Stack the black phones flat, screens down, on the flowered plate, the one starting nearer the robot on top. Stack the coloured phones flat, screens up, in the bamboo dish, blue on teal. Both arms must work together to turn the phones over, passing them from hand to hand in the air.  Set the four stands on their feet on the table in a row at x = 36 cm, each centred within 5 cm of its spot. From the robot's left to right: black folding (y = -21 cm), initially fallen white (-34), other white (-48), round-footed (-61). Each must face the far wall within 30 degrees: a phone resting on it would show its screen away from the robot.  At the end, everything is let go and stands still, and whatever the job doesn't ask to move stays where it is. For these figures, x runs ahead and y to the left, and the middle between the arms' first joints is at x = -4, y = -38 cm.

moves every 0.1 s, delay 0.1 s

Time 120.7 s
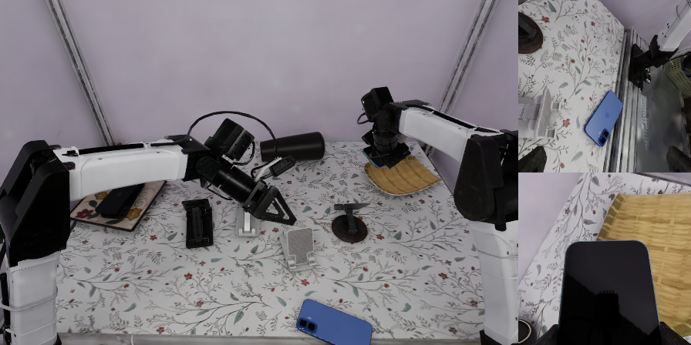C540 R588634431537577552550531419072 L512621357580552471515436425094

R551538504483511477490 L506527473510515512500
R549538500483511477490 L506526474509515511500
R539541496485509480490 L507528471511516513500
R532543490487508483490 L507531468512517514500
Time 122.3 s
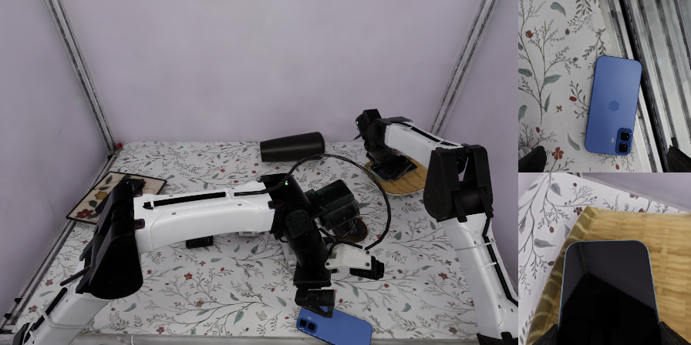C540 R600653436556574537546509412072 L532642326537592485469497405094

R517517489494505491490 L488531494505508512500
R517515489494505491490 L490529496503506510500
R517515489494505491490 L491529494502505509500
R516514490494504492490 L491528492501505508500
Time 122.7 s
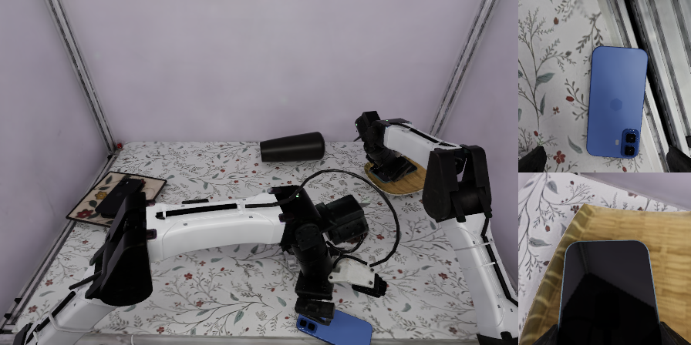C540 R601655436559573535546506411072 L531647327532594490465501406094

R513509491495504494490 L492525490501505507500
R510501494498503496490 L493527490500505507500
R506499496 L492530490500505508500
R501499498 L491529491499505508500
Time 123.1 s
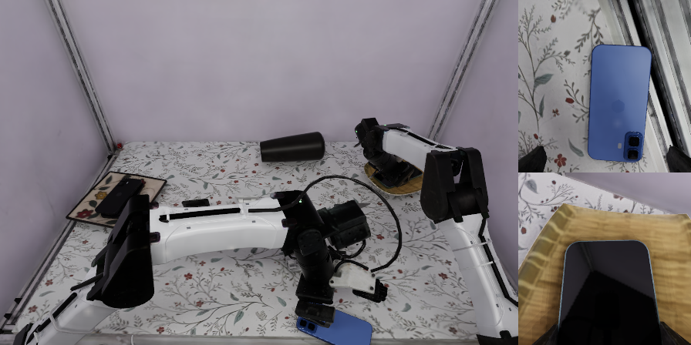C540 R605658434563571531543500410072 L532648327532594492464504407094

L490529491499505509500
R498499501 L490527491498504508500
R498499501 L490524491498504508500
R498499501 L490522491498503507500
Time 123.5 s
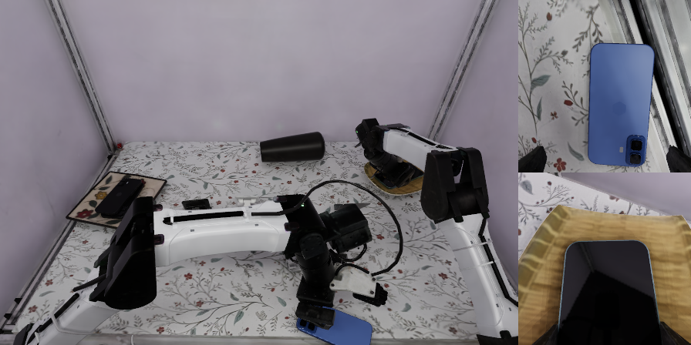C540 R605658433564571530543499410072 L532650327531595492463504407094

R498499501 L490521491498503507500
R498499501 L490520491498503507500
L492515493498502506500
L493509496498501504500
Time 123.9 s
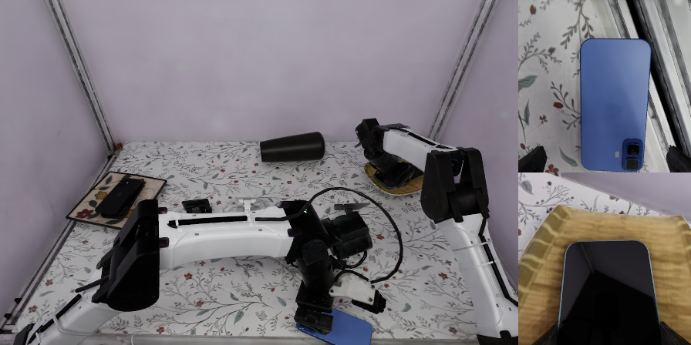C540 R605658433564571530543499410072 L531654325527596491460502408094

L494502498
L496498499
L498496500
L500495500
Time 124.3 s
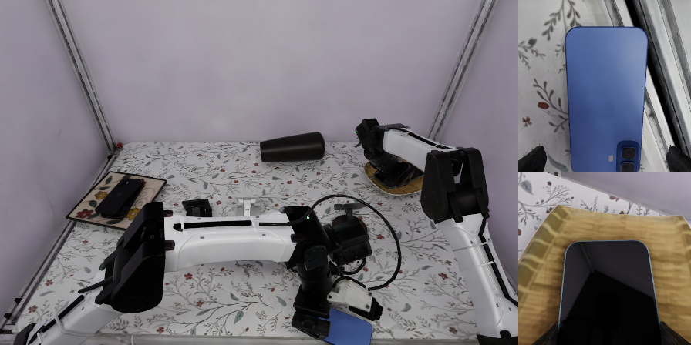C540 R605658433564571530543499410072 L529656324523597490460500408094

L501494500
L501494501
L502494501
L502494500
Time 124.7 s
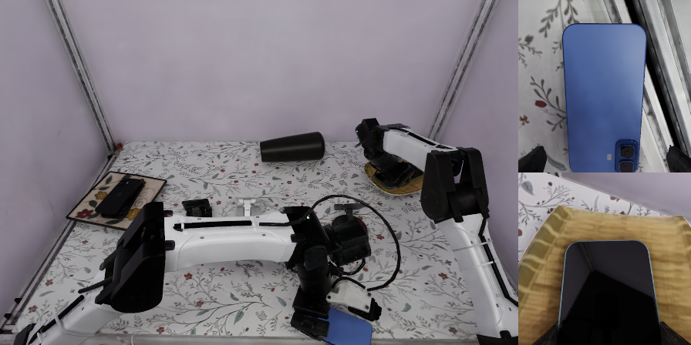C540 R605658433564571530543500410072 L529657324523597490460500408094

L502495500
L502495500
L502495500
L502495500
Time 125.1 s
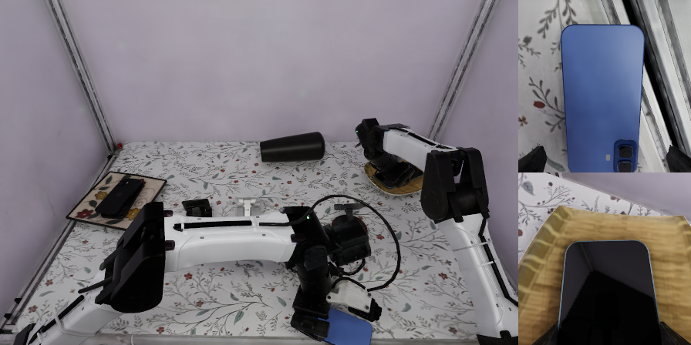C540 R605658433564571530543500410072 L529657324523597489460499409094

L502495500
L502495501
L502495501
L502495501
L502495501
R500499500500500500523 L502496500
R500499500500500500523 L502496500
R500499500500500500523 L502496500
L502497501
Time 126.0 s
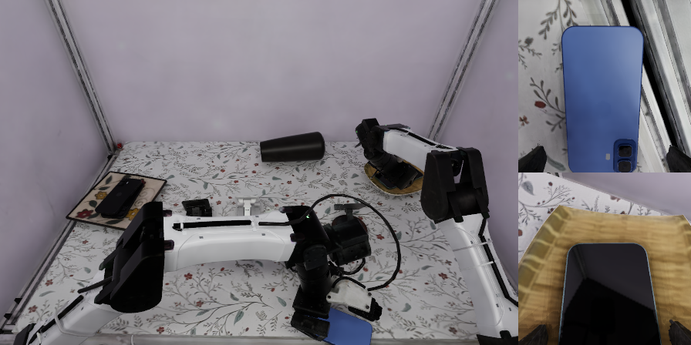C540 R605658433564571530543500410094 L529656324524597489460500409094

hold
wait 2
L502508500
L502514500
L503518500
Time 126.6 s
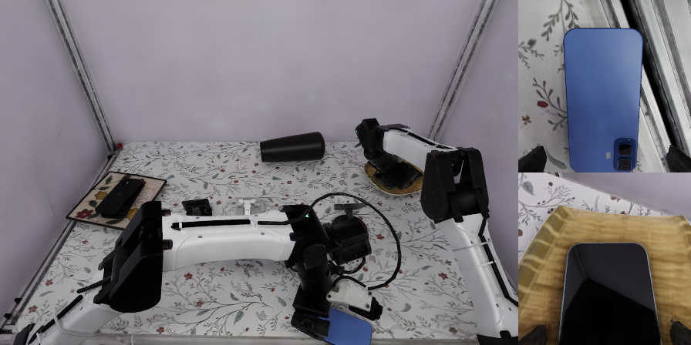C540 R605658433564571530543500410094 L530655324525596489460500409094

L501522500
L498525500
L497526499500500503500
L496527499499500504500
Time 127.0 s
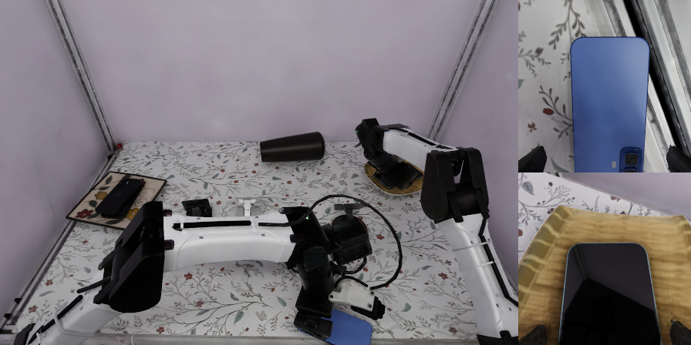C540 R605658433564571530543500410094 L531656324527596490460502409094

L496528499499500504500
L495530499499499504500
L494530499499499505500
L493530498499499505500
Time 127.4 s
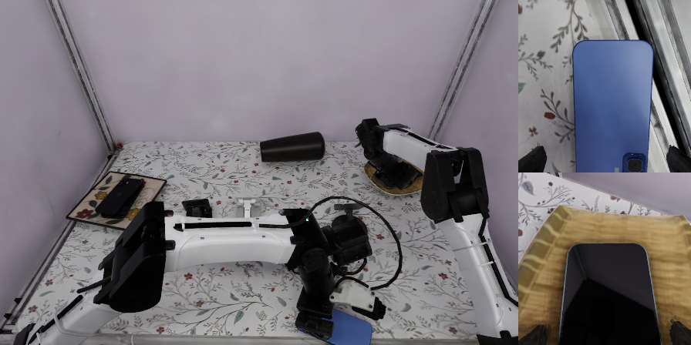C540 R605658433564571530543500410094 L532658324528595490460503409094

L494526499499499505500
L493526499499499505500
L492525498499499505500
L492525498499499505500
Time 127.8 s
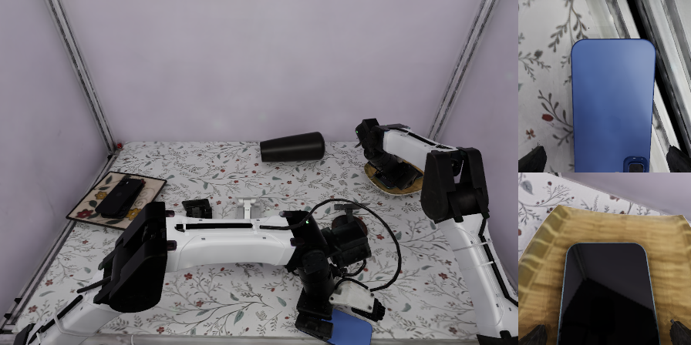C540 R605658433564571530543500410094 L532659325529595490460503409094

L493523498499499505500
L496516499499499504500
L498512500
L499508500
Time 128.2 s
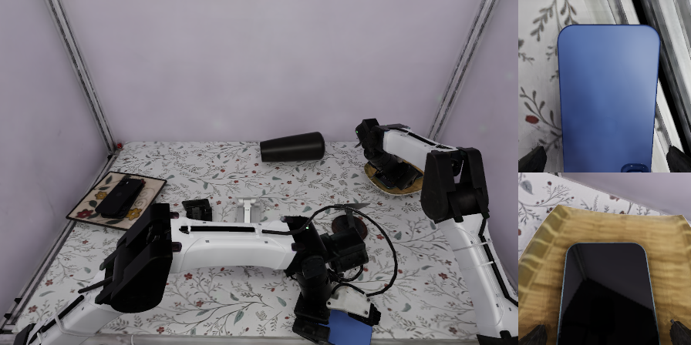C540 R605658433564571530543500410094 L530664324525596489460500408094

L500502500
hold
hold
R500490500 L500498500501500500460
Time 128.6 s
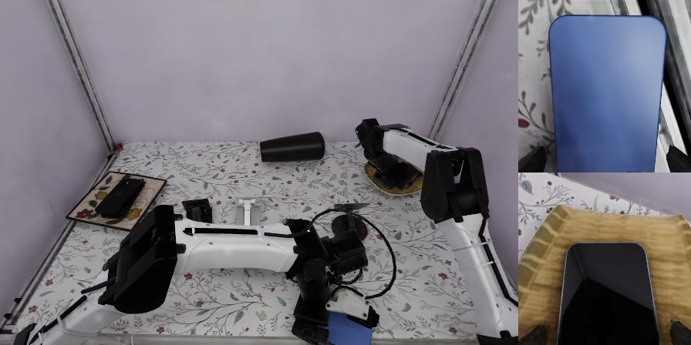C540 R605658433564571530543500410094 L530665324524596489460500408094

R500480500 L500498500501501500460
R495467496499498508500 L500499500501501500460
R490458492498497516500 L500499500500501500460
R482458484495495523500 L500499500500501500460
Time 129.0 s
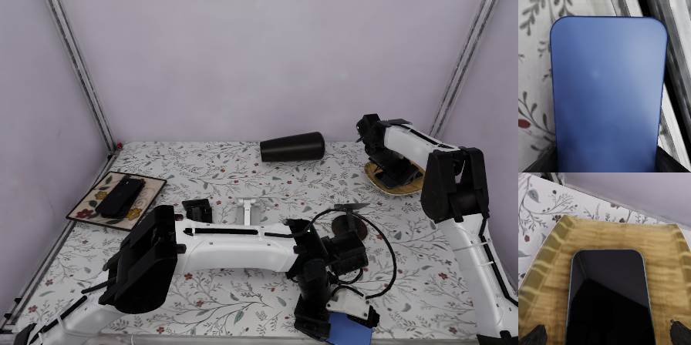C540 R604651433562572530543501410094 L530665324525596489460500408072

R475460479494494528500 L500499500501501500460
R479476480494495523500
R474486475492494524500 L499490500
R468490473491494526500 L499480500
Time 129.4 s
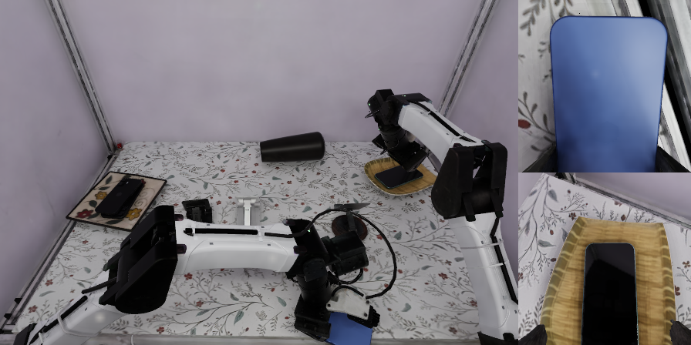C540 R600637429546583532546509412094 L530665324524596489460500408072

R464491470491493529500 L500466501502499495490
R463489469491494530500 L502453502503498488490
R469491473492495526500 L503451502503498485490
R469494473492495525500 L505436506505497479490
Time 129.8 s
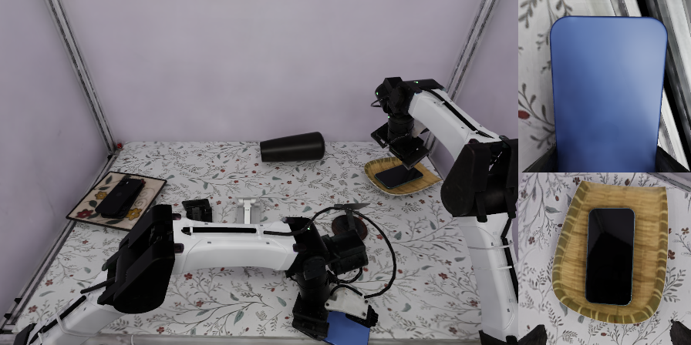C540 R591630423525592531547517414094 L527663324522597490461499408072

R468498472491495525500 L513424512507496472490
R469501474491495523500 L515427514507495472490
R467496473491495525500 L514429518507495471490
R466494473492495526500 L514431523507494470490
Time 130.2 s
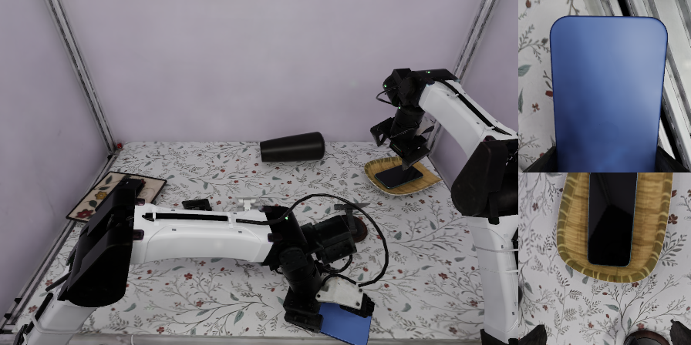C540 R586626418509595529547521415094 L527650324536593494462508408072

R468496474491495524500 L510439525506494473490
R467495472491495525500 L509436530506494472490
R465493472492495526500 L511431532507494469490
R467495474492495524500 L510435528506495471490
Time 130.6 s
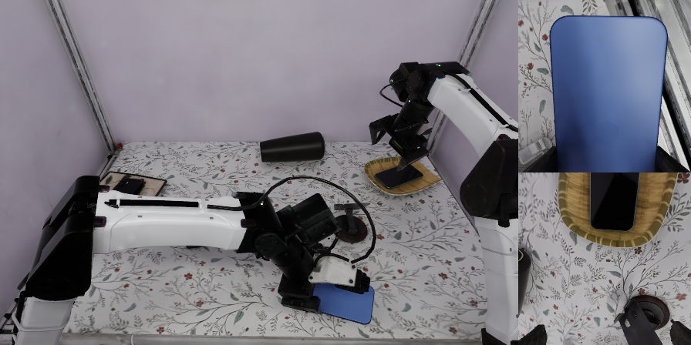C540 R578622411489596525546527415094 L527639330552585500469519407072

R466492473492495525500 L509433531507496469490
R464490474493495527500 L509431533507497468490
R466494475492495525500 L508436530506498469490
R465492474492495526500 L507435534507498468490
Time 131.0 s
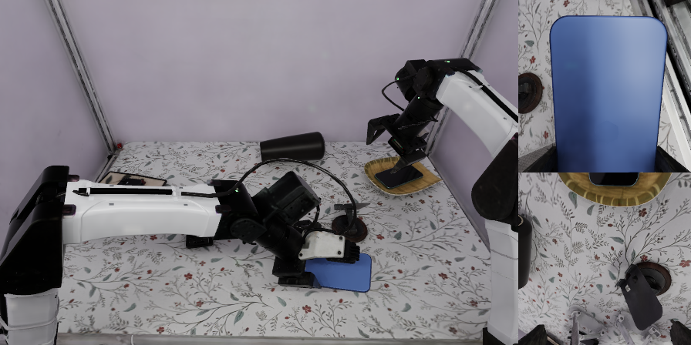C540 R571618403472594520544531416094 L526630339565576507478527406072

R463489476493494527500 L507433537508498467490
R465491477493495526500 L507436532509499469490
R463488477494495527500 L505436536510499467490
R462486477494495528500 L504435539511500466490
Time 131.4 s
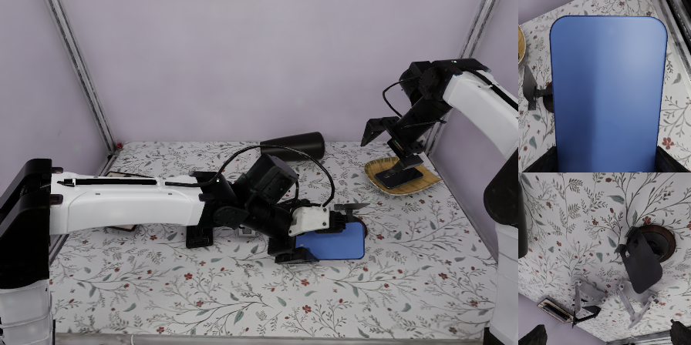C540 R564614397456588515541535416094 L526624350576564513488533406072

R463487480495494527500 L503438535511501468490
R462485479495494528500 L501439539512500467490
R461484478495494529500 L501440541513500465490
R463486479494494527500 L501444534512501467490
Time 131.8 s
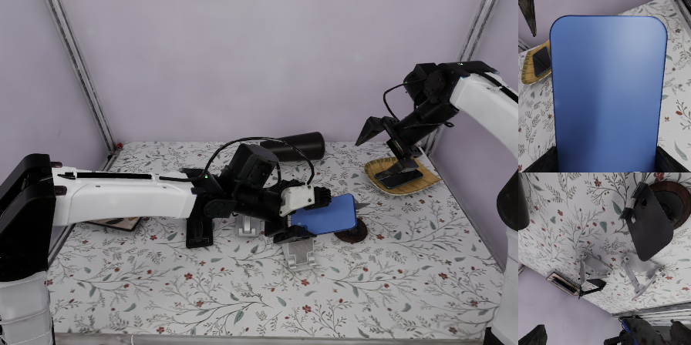C540 R557610391440579512536539415094 L525620362585549518498538408072

R460482478495493528500 L500451538512500467490
R458479477495493530500 L499459540512500467490
R462483478494493528500 L500469535511500470490
R462480476494493529500 L497486533510500471490
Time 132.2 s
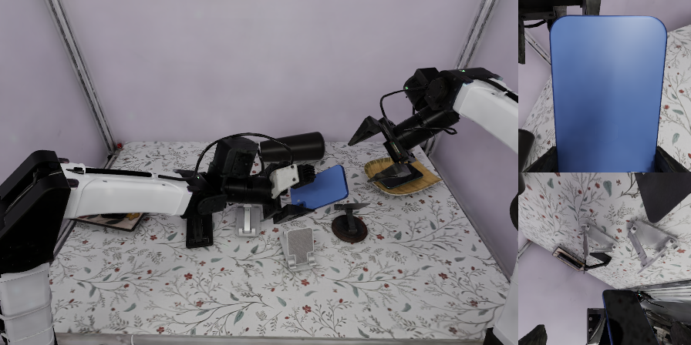C540 R549606385427568507531543415094 L524615374593529524510543410072

R461476477494493530500 L496492530511499470490
R465480478494493528500 L497487523512500470490
R472483485496493523500 L496477514511501475490
R480488492497494517500 L496463505511502480490
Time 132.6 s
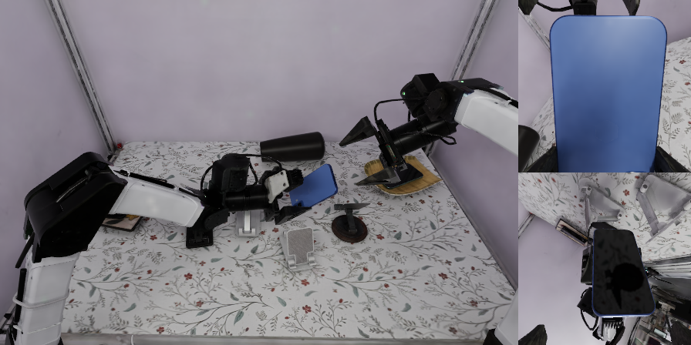C540 R543602380417556505526545415094 L524625382595517527518543411072

R486494496497495513500 L496452499511502482490
R489498496496496511500 L496453497510502484490
R489499495496495510500 L495459498508502487490
R489500494496495510500 L495464498507501489490
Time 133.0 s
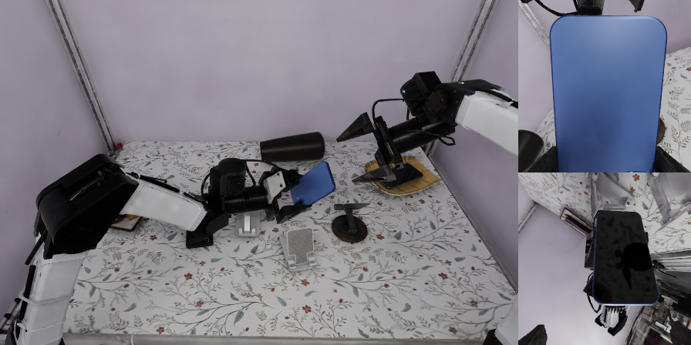C540 R541600380414551505523548415094 L524622383596509527521544413072

R489500494496495509500 L495467498507501490490
R490500495497496507500 L495470499507500491490
R491500497497497505500 L496471500506500492490
R492500499498498504500 L497474500506500494490
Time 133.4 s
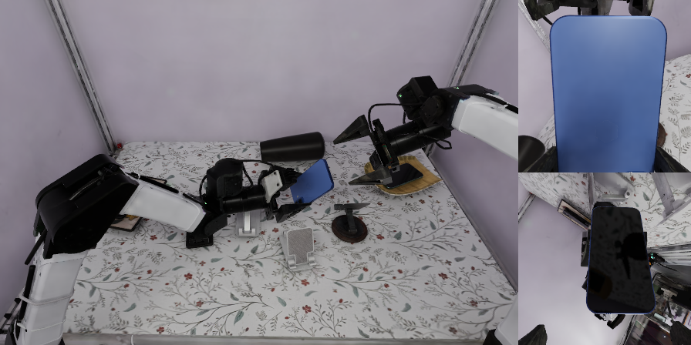C540 R539600379412547502524548415094 L523620383596504526522545413072

R491502499498499504500 L499480500504500496490
R490504499498499503500 L500490500502500498490
R485506499498499503500
R481505499499499503500 L501507501
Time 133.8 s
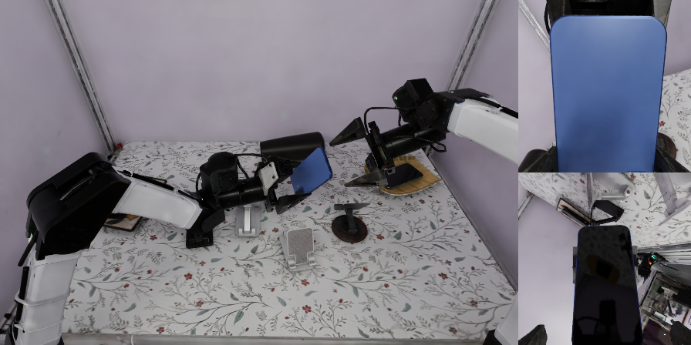C540 R536602378411546501523546415094 L522612382597497526524548415072

R478507500499499503500 L501508501
R479506500 L501508501
R482504503 L501507501
R486504504 L501507501
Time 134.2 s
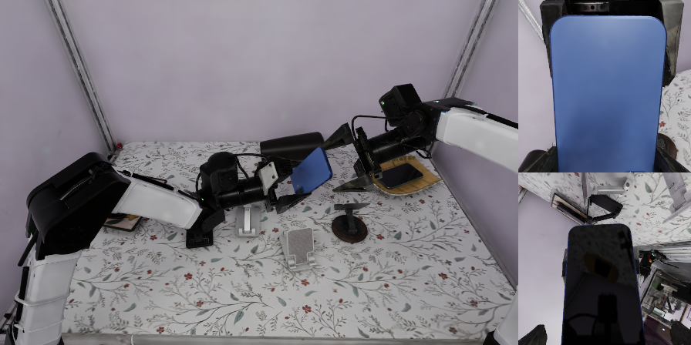C540 R530604377411545499524546414094 L522612382597497526524548415072

R489504504 L501507501
R491506504 L501507501
R491506504 L501506501
R491506504 L501505501
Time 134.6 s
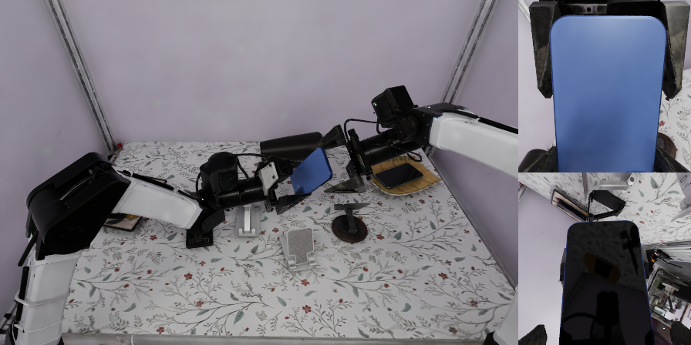C540 R526605377410543499524546414094 L522613382597498526524547415072

R491506504 L501505501
R494506504 L501503501
R497506504 L501503501
R499506504 L501502501
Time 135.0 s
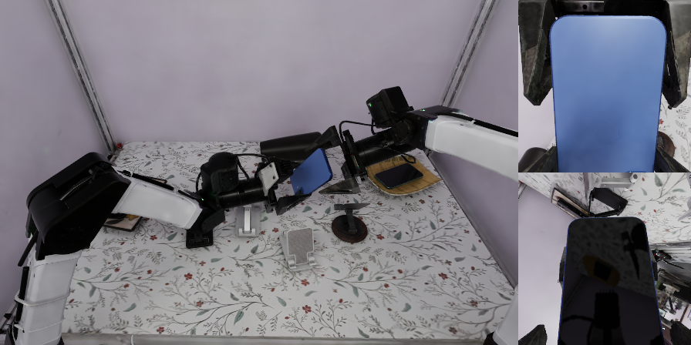C540 R524605378410543499523547415094 L522613382597499526524547415072

R500506504 L501502501
R500506503 L501502501
R500505502 L501502501
R500505501 L501502501
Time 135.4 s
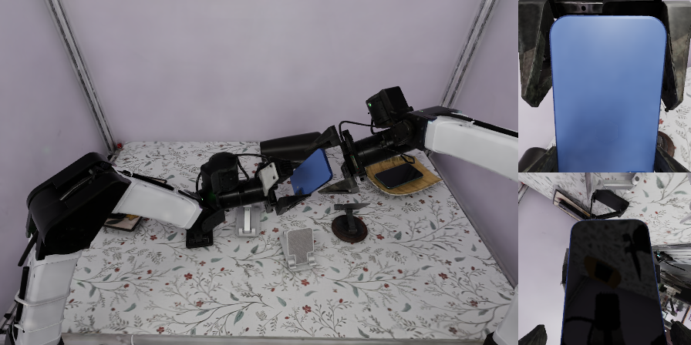C540 R524605378410544500523547415094 L522614382597499526524547415072

R500504501
R500504501
R500503501 L500497500
L500497500
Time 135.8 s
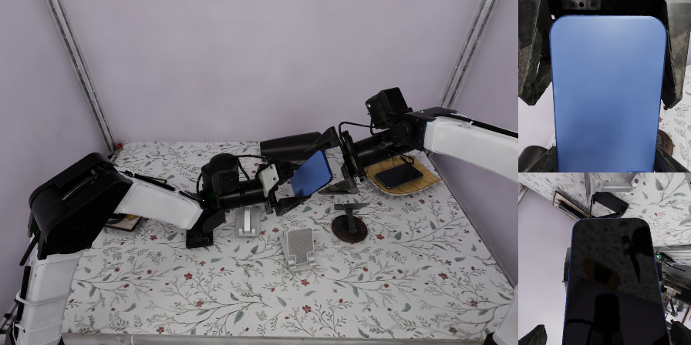C540 R524606378410544500523547415094 L522615383597500526523546415072

L500497500
L500497500
L500497500
L500497500
L500497500
L500497500
L500497500
L500497500
L500497500
L500498500
L500498500
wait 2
R500499500500500500460
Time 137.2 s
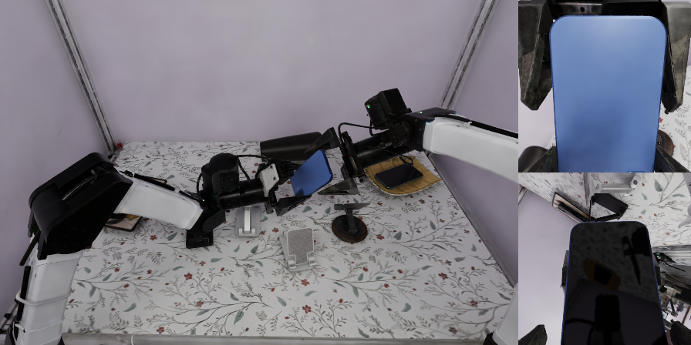C540 R524607378410544500523546414094 L523614383597499526523547415072

R500499499500500500460
R500499499500500500460
R500498500501500500460
R500499500501500500460
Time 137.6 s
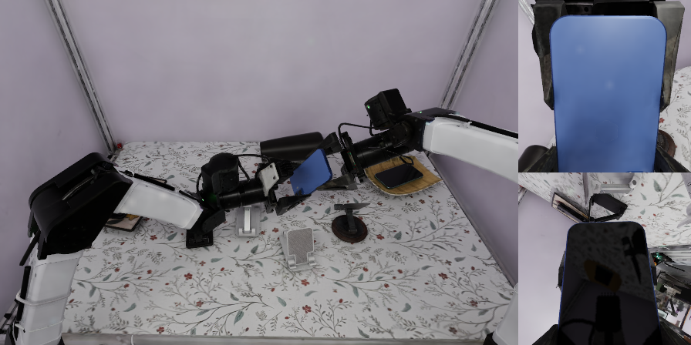C540 R524607378410544500523546414072 L522614383596499527524546415072

R500498500501500500460
L500499499501500500524
L500499499501500500524
L500499499501500500523
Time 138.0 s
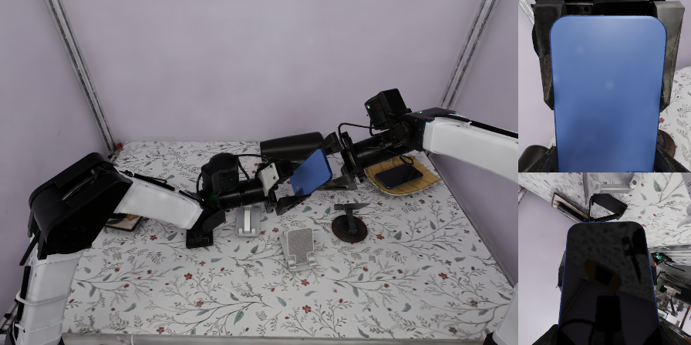C540 R524607378411545500523546414072 L522613383596498527525547415093

R500498500 L499503500
R499497499 L499507500
R499497499 L499507499
R499497499 L500507499
R508497502501500499490 L491507497
R517498505501500497490 L481507495
R530500512503502490490 L474507491495494501500
